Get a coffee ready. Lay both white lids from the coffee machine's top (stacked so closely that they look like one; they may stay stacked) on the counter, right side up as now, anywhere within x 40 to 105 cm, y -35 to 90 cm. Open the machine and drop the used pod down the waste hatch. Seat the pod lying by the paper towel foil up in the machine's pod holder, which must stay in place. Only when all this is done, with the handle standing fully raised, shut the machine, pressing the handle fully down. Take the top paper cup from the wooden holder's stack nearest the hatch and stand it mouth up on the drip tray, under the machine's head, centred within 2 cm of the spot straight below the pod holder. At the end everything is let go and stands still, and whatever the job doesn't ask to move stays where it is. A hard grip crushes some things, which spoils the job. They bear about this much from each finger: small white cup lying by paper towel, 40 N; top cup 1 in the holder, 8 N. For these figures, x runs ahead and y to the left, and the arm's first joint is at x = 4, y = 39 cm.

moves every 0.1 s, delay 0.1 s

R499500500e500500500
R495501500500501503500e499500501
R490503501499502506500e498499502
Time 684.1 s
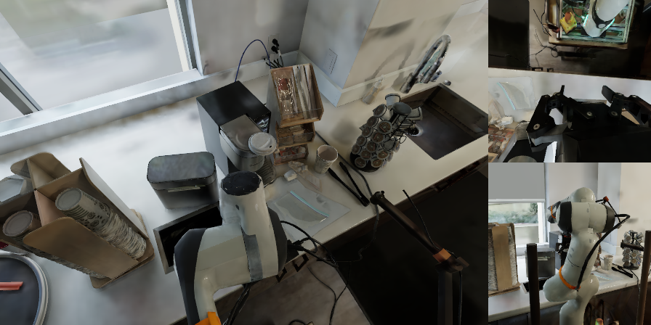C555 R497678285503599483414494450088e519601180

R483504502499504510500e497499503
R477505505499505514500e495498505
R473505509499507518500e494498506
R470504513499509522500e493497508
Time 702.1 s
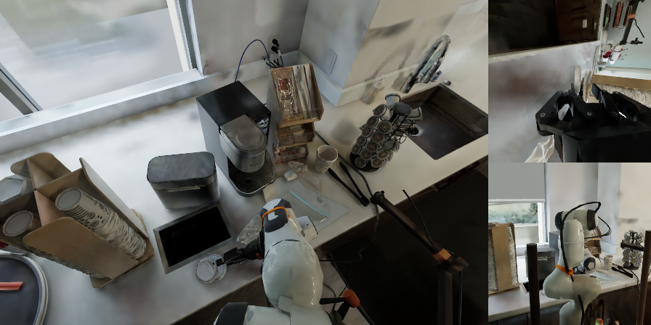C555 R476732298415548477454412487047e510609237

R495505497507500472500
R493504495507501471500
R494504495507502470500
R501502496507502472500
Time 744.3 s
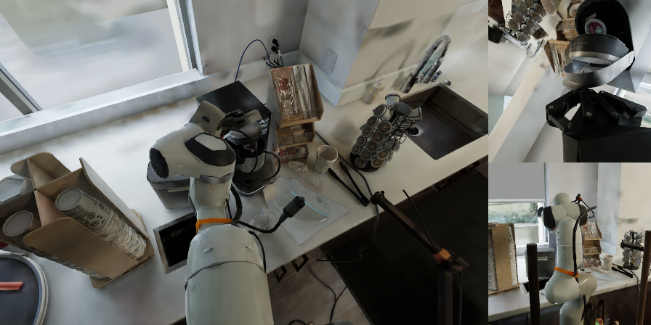C555 R496637388547533581415541533000e499603224

R526522465515509521500
R525523467514509520500
R523522470513507518500
R519520472511506516500
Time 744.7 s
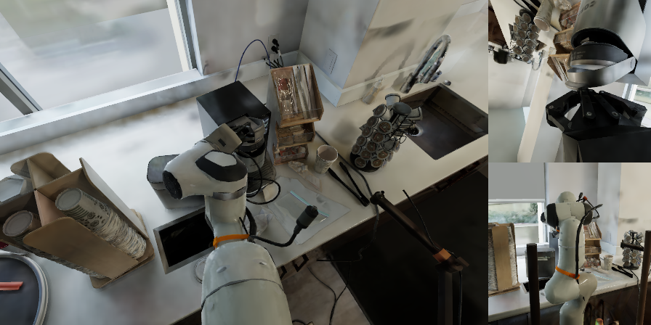C555 R503644380548532581413519545000e504601218

R516520475510505514500
R515519477509504513500
R511512483507503509500
R509511485505502507500
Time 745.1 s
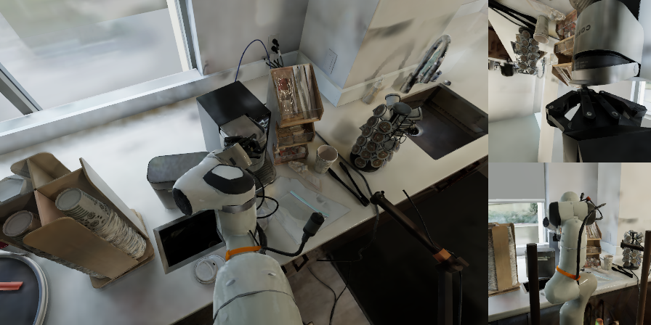C555 R506651376548532581413507549000e506600215

R507509487505501505500
R507509489505501504500
R506506491504501503500
R506505492503500502500
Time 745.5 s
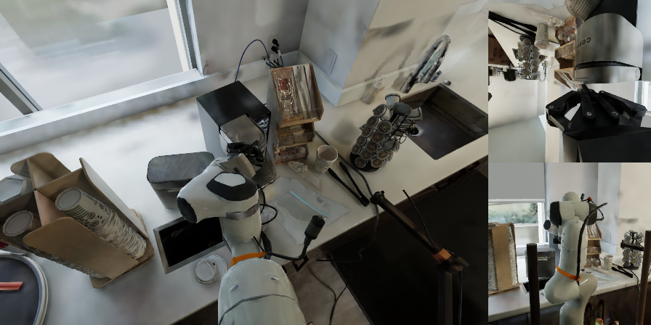C555 R507655373548533581414502551000e507600214

R505503494503500501500
R505503494503500500500
R505503494
R505506494
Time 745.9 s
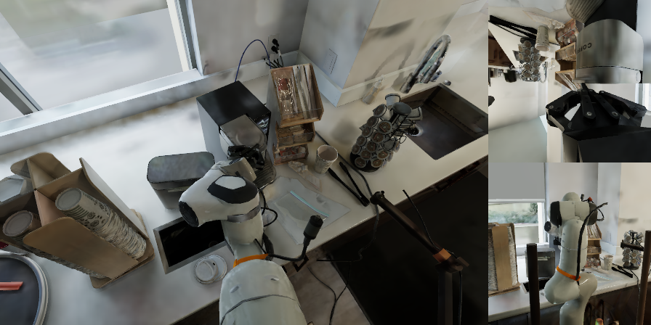C555 R508656373548532582414501550000e507600214

R506507493
R506507493
R506507494
R505507494
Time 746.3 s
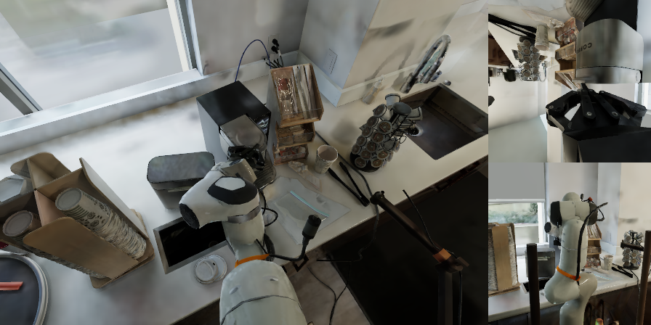C555 R508656373548531582414501550000e508599213

R505507494
R505507494
R504507495
R503507496
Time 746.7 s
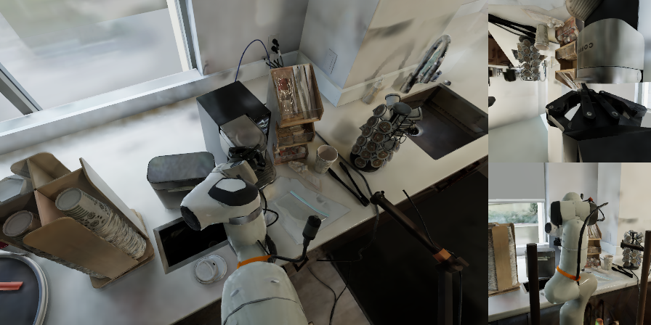C555 R509656372548530582414500550000e508599213

R501506498
R500505499
R500505499
R500505499
R500505499
R500505499
R500505499
R500505499
R500505499
R500505499
R500505499
R496493500499500501500
R491481502
R477471506493495503500
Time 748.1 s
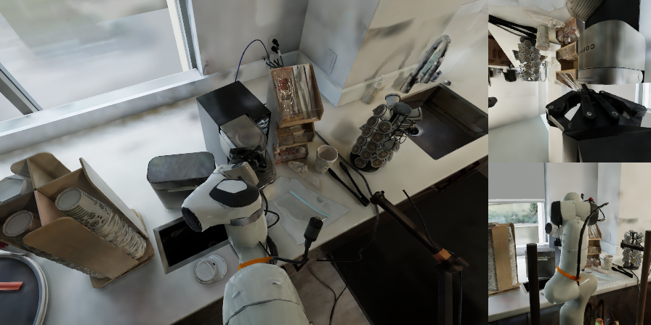C555 R508657371548532582414499551000e508599212

R463461510489489504500
R451451516486484505500
R446445520486482505500
R442446518486479503500
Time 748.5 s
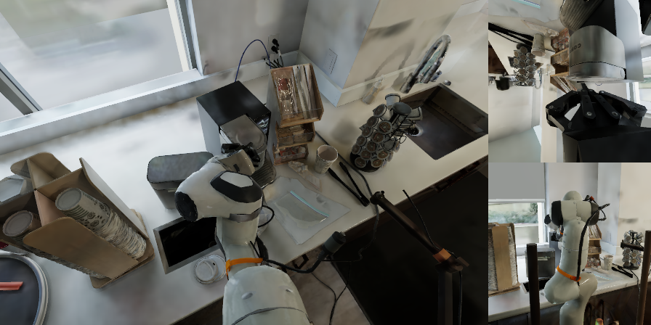C555 R499650372537547580409499542000e509599211

R438448516486478502500
R436452509488476501500
R434454505489475500500
R434458497491474498539
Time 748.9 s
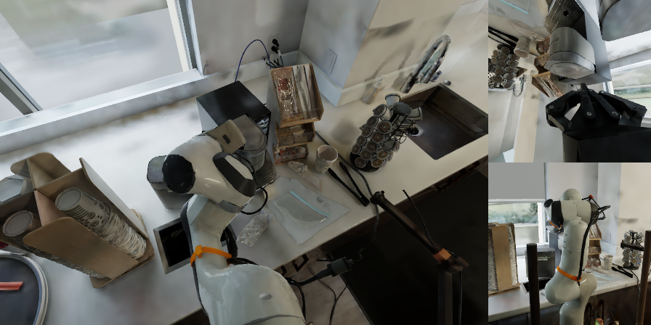C555 R479638372513561578402498518001e508599211

R434460491492473497539
R434462484493473496540
R435462480493473496540
R436462475493472496540
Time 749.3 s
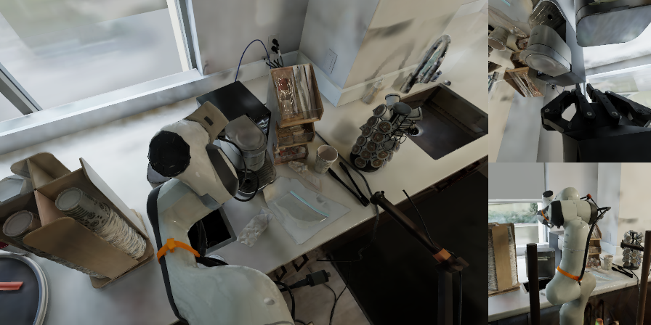C555 R461631368495567574400500493037e507599211

R436462472494472497538
R438463469494471497528
R439465467495471497518
R441467464495470496508
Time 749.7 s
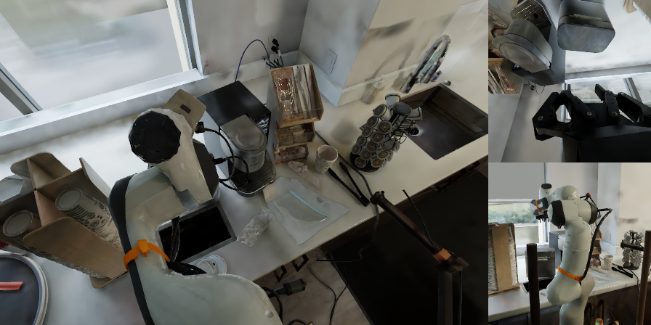C555 R447625361479571567404500471071e507599210

R442468462496470496500
R444470459497470497500
R446471457497470497500
R448473453498470497500
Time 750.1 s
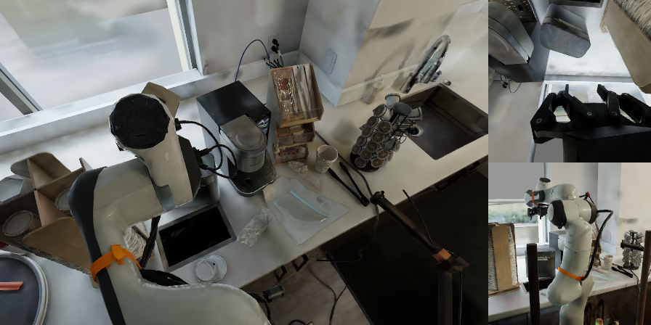C555 R432621350465575556415500447071e507599209

R450474451498469497500
R452476449499469498500
R454477447499469498500
R455478446500469498500
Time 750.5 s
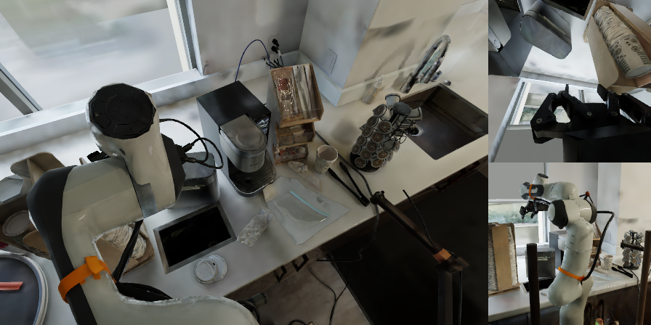C555 R420618336453578542433500426071e507599208

R456478445500468498500
R456478444500468498500
R456477444500468499500
R453488453500470497500
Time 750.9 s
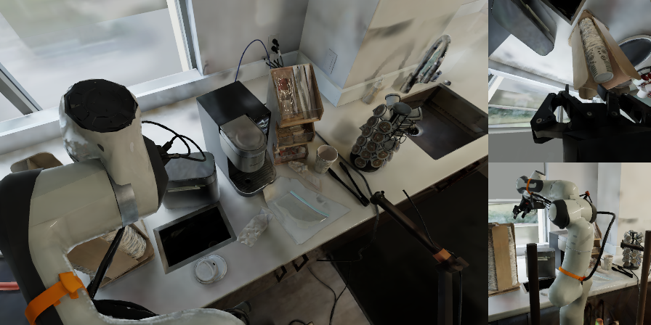C555 R408616319445580524458499409071e506599208

R449499462499472494500
R452508479499479493500
R455513494500484493500
R466506501501489495500
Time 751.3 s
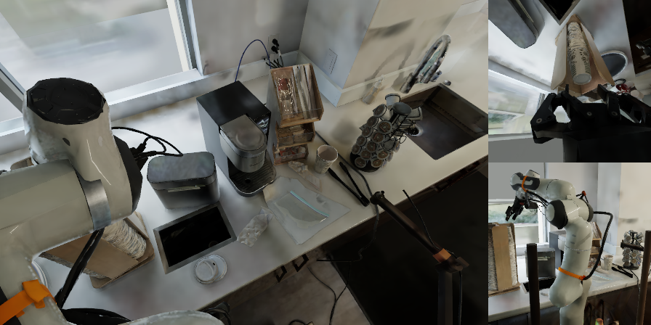C555 R399621311447584513474498404071e503599210

R476497502501492497500
R484488499502493499500
R488483497502494501500
R490483496502494501500
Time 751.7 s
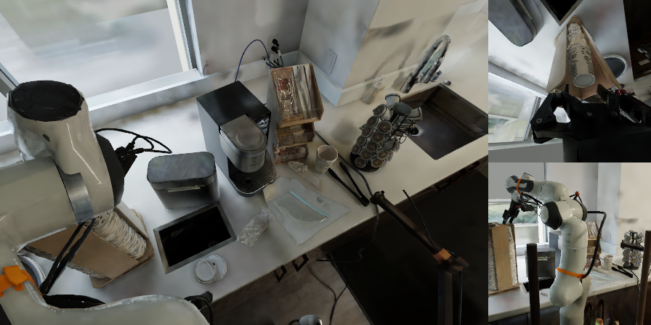C555 R395624313450586512476499403071e498600213

R490484496501495501500
R490486497501496501500
R492489500502497501500
R494493501
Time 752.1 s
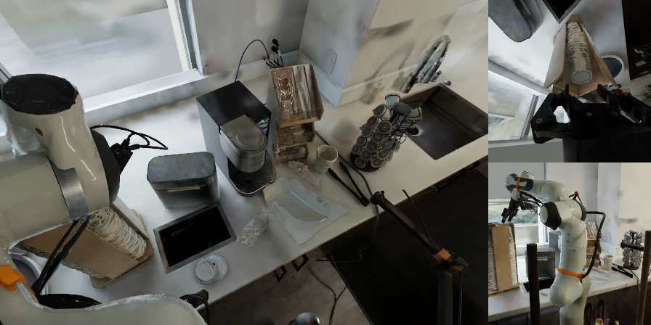C555 R393621311448585510480500402071e496600214

R498496501
hold
hold
hold
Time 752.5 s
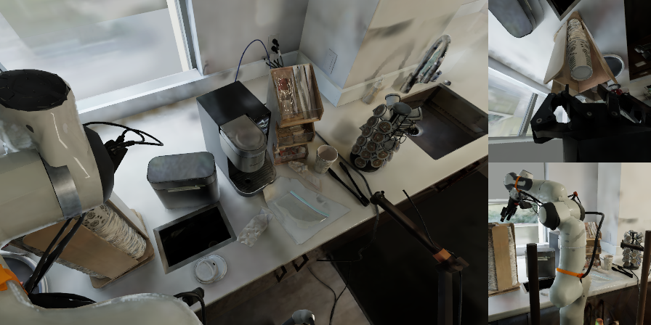C555 R393620312448585511481500402071e495600214

hold
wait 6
R499508499
R498514498
R498515498
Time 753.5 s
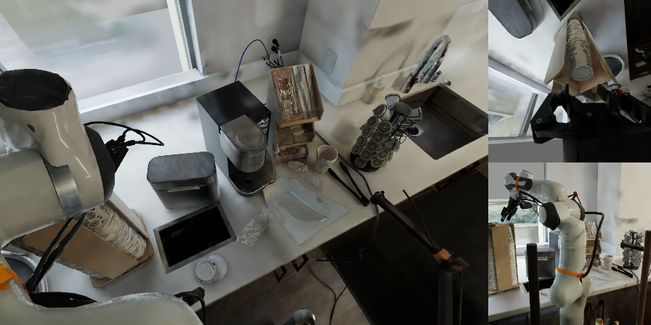C555 R393622312449585509481500402071e495600214

R497515499500501501500
R497513500
R497511501
R498508500502501502500
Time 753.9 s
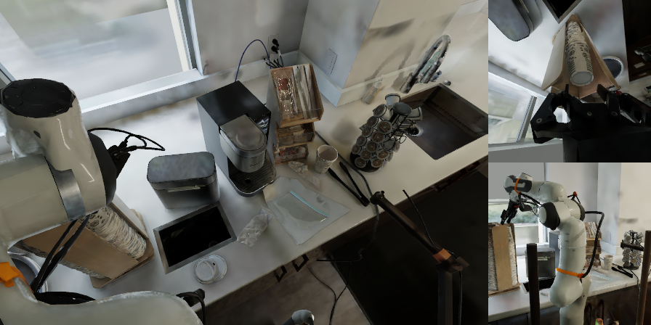C555 R392626311450586509481498402071e496600214

R498507500502501502500
R498507500502501502500
R498508500502501502500
R498508500502501502500
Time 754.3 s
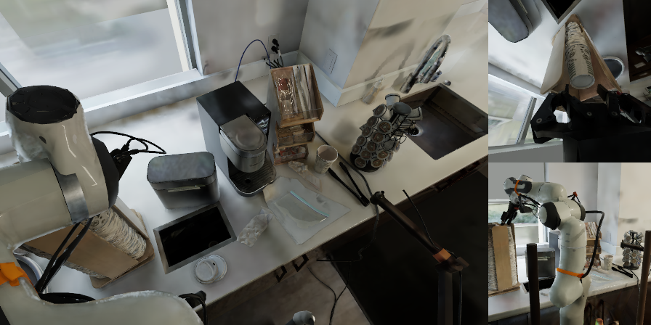C555 R392629312450586508480498402071e496600214

R498505500502500502500
R498502500503500502500
R498500500503500502500
R498499500503500502500
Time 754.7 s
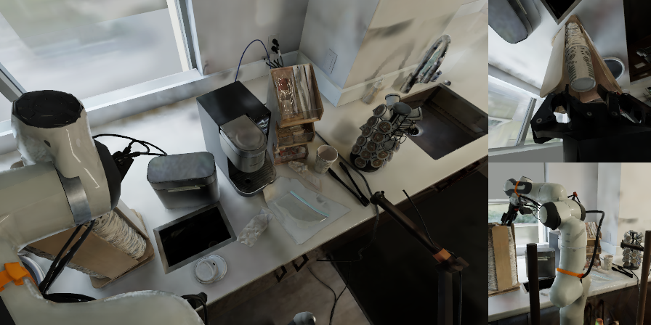C555 R392630312450586508480498402071e496600213

R498499500502500502500
hold
hold
hold
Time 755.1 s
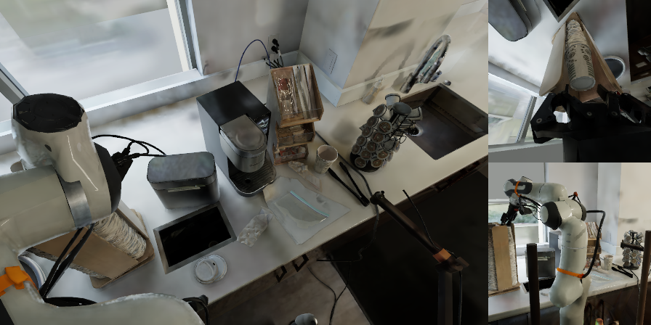C555 R391629311448585510480499402071e497600213

hold
hold
hold
hold
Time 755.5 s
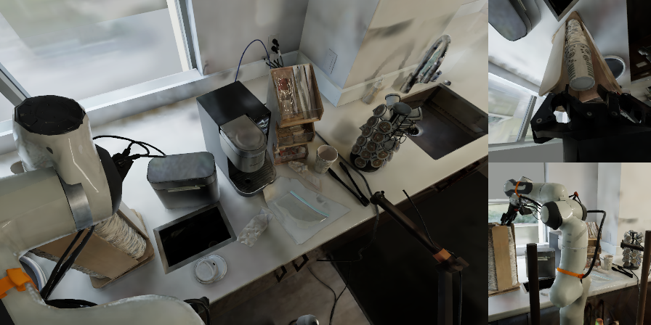C555 R392629311448585510480499402071e498600212

hold
hold
hold
hold
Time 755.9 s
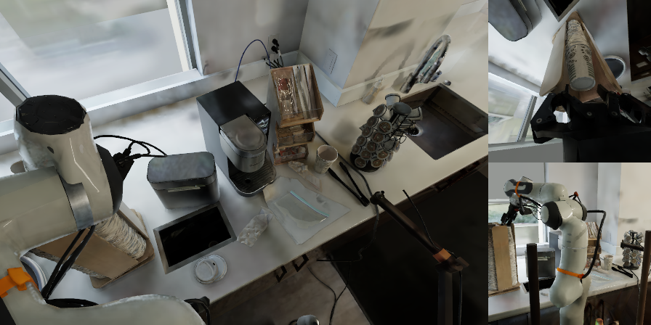C555 R392629312448585510480500402071e498600212

R500501501
R500501502
R500501502
R500501502
R500501502500501500488
R499501501500501500488
R499501501500501500491
hold
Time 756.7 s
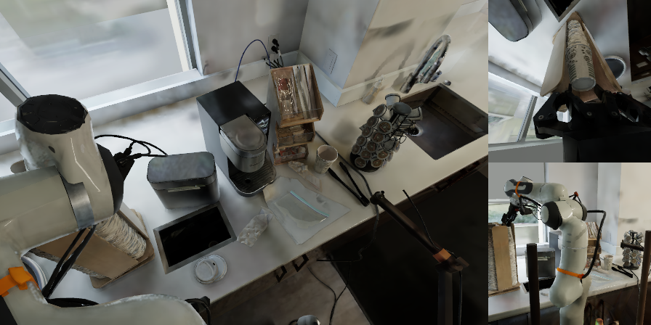C555 R392629312448585510480500402058e498600212

hold
hold
hold
hold
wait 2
